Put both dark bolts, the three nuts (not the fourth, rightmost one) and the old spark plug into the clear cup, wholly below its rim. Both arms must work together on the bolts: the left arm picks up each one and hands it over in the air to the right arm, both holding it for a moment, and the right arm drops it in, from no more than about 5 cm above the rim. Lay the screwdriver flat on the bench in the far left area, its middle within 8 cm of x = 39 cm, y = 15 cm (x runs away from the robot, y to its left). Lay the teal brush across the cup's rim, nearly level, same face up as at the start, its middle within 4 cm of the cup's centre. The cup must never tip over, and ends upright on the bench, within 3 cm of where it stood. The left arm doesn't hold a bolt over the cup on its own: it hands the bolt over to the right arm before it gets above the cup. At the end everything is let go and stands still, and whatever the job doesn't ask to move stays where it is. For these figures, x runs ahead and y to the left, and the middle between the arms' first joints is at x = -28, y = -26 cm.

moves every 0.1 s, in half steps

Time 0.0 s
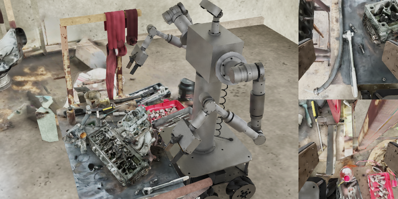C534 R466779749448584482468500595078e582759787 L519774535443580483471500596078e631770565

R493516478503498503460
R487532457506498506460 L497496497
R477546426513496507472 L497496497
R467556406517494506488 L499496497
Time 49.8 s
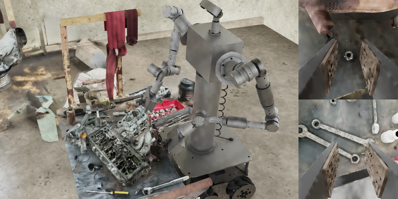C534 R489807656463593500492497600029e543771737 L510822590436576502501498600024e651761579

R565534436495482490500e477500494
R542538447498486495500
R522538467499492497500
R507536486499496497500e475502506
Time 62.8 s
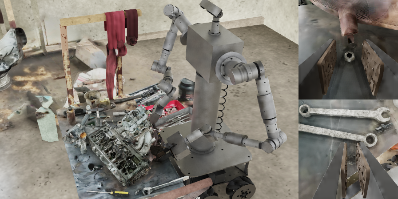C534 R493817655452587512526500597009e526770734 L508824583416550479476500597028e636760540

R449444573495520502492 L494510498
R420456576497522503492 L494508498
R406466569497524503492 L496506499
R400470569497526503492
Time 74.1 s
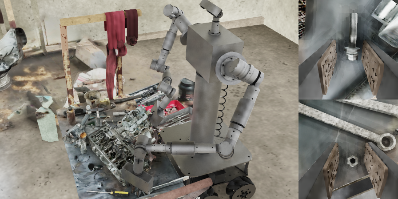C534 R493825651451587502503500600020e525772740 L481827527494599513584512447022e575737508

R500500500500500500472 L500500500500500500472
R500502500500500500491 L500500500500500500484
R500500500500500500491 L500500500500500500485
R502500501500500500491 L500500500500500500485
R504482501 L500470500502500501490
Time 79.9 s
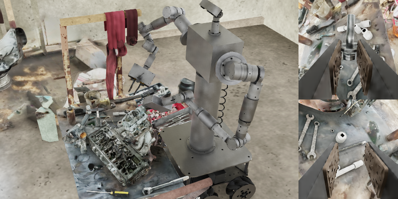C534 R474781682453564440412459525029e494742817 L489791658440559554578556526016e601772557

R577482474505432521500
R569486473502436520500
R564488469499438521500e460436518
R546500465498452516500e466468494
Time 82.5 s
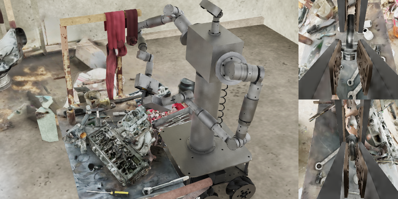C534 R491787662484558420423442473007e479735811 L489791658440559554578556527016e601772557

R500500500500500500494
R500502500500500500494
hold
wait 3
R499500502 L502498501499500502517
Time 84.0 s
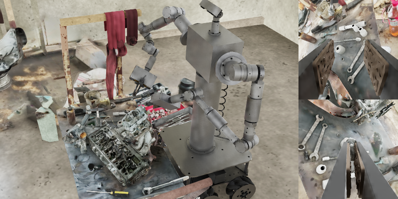C534 R473783679451563440414453521004e498747815 L500781649439558554578557526033e610770550

R420510535495572483497e581594433 L523480472
R422512536491572484497 L516486478
R419512537488574485497 L512490485
R422510534486574486497 L507496492
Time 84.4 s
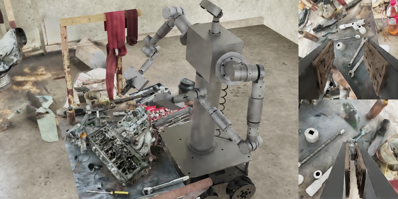C534 R454786688432567470435465568005e511763798 L504778645439559554578557526033e613769547

R420508534485574488496
R420508534484574492496
R420508535485574495495e521532391
R420506535484572497495e511522389
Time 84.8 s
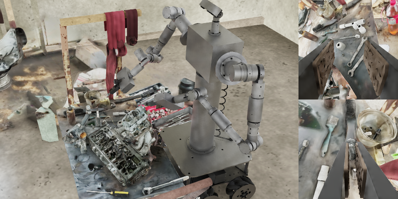C534 R436788697428570502482478596006e515771776 L504778645439559554578557526033e613769547

R422506534481572500495
R422508534482574502495
R422510536482574502495
R427518534485568505495
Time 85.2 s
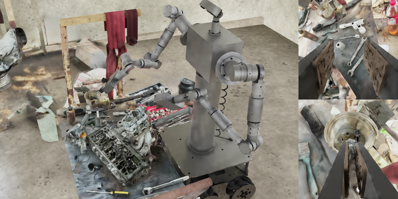C534 R419791706437571532537491592006e511770756 L504778645439559554578557526033e613769547

R430524531487562508495
R449540524490546505495
R467550516494530504495
R479542512497516503495
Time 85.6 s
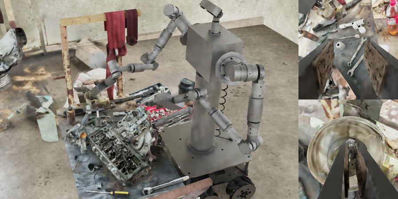C534 R409800711447571546564498577006e506767746 L504778645439559554578557526033e613769547

R486534510
R494516506
R499504502
hold
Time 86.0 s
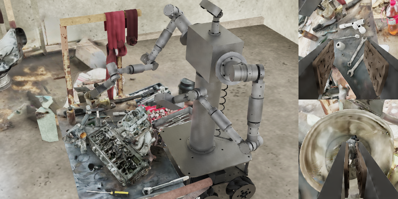C534 R408803711447572546564498577006e506767746 L504778645439559554578557526033e613769547

hold
R500498500500502500523
R500498500500502500523
R506476494500498500510
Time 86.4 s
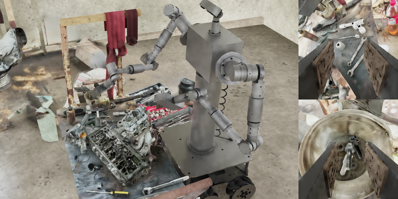C534 R409803712447572546564498576028e506767746 L504778645439559554578557526033e613769547

R514452486500494500500
R522456455497472497500
R530466428496450494500
R532506420498442495500
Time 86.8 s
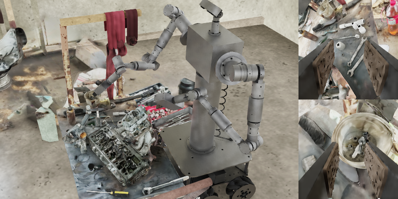C534 R413794700439574529541499591028e508769749 L504778645439559554578557526033e613769547

R529542417498440495500
R524560426498444493500
R518566436498448493500
R508562452499460496500
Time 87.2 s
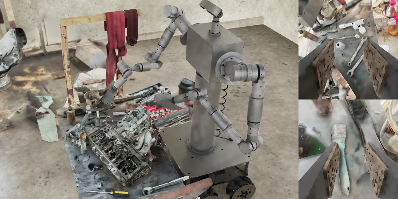C534 R418806683435576501501500600028e513771758 L504778645439559554578557526033e613769547

R501560466499474496500
R494546481501486498500
R492534493500494500500
R494516498
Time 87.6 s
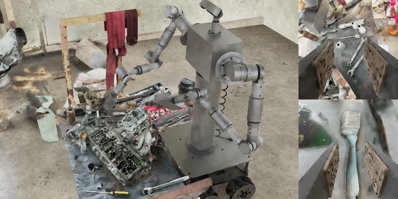C534 R417815680436577494491500600028e513772761 L504778645439559554578557526033e613769547

R499504502
Re507502492
hold
hold
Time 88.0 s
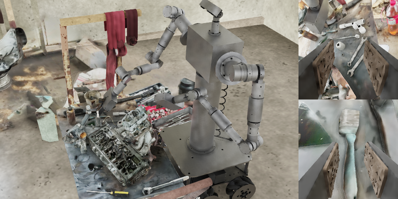C534 R417816680436577494490499600028e514772761 L504778645439559554578557526033e613769547

hold
hold
R492516499500502500506
R485532501500504500506
R487530502
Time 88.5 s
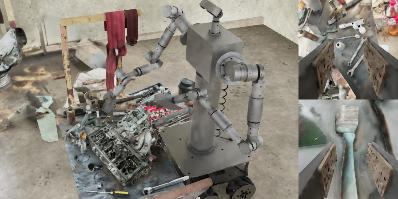C534 R415820681436577496492499600034e514772760 L504778645439559554578557526033e613769547

R489526500
R492520499
R494512500
R496506499
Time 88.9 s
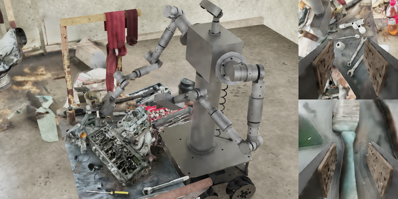C534 R413824681436577496492499600034e513771760 L504778645439559554578557526033e613769547

R498506499
R500504500
hold
hold
hold
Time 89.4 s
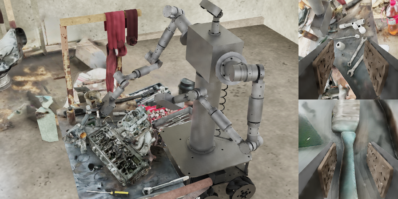C534 R413824681436577496492499600034e513771760 L504778645439559554578557526033e613769547

R498500499500502500466
R500500500500502500466
R500500500500500500485
R500500500500500500486
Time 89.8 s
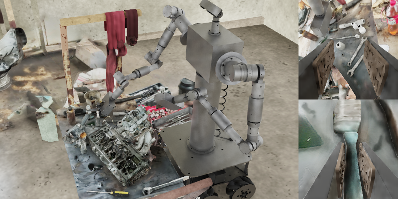C534 R413824681436577496493499600015e513771759 L504778645439559554578557526033e613769547

R500500500500500500486
R500472500500502500490
R500446500
R494418506499522502490
R488398517499540502490
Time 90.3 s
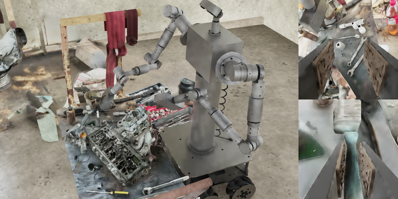C534 R412812683436577504505499600015e511770754 L504778645439559554578557526033e613769547

R483400530499550502490
R481412548501558503490
R481432565502562501490
R483450579500566500490
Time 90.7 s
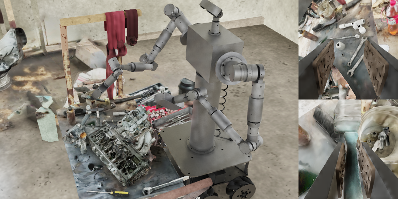C534 R409795695444577532548498587015e503765741 L504778645439559554578557526033e613769547

R488470583498564499490
R490486583498562499490
R492512565500548500490
R492534546500532500490
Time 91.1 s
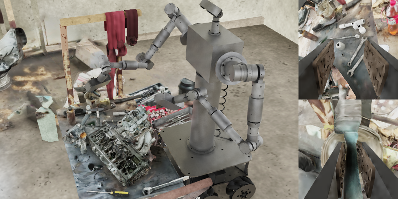C534 R407795711462577551579499561015e497760736 L504778645439559554578557526033e613769547

R496538524500516500490
R500534506
R501520503
R500504500
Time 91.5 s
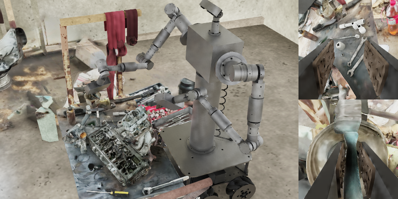C534 R406800713464577553582499557015e497760736 L504778645439559554578557526033e613769547

hold
hold
R500500500500500500518
R500498500500500500518
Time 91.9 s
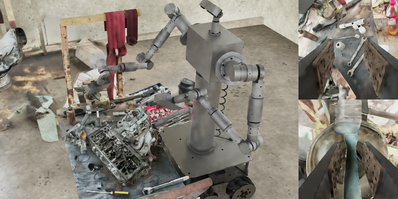C534 R406800713464577553582499557028e497760735 L504778645439559554578557526033e613769547

R501470498500500500508
R504444495
R511434481
R519434469
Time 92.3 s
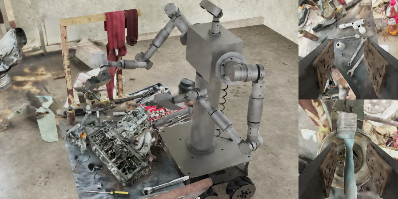C534 R409789711465577553582498557032e496758734 L504778645439559554578557526033e613769547

R519450471
R515468476
R507486487
R501496496
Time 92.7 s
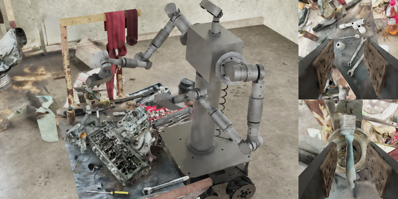C534 R411784707465577553582499557032e495756731 L504778645439559554578557526033e613769547

hold
hold
hold
hold
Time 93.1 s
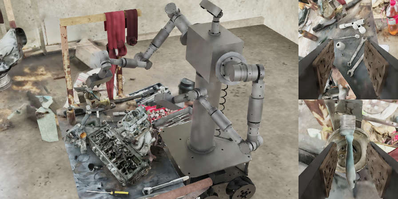C534 R411784707465577553582499557032e495756731 L504778645439559554578557526033e613769547

hold
hold
hold
hold
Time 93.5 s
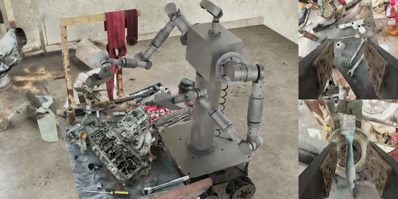C534 R411784707465577553582499557032e495756731 L504778645439559554578557526033e613769547

hold
hold
hold
hold
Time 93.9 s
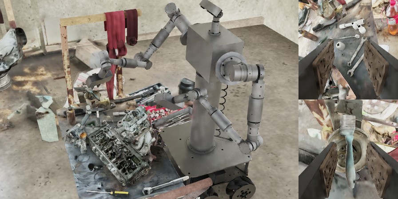C534 R411784707465577553582499557032e495756731 L504778645439559554578557526033e613769547

done
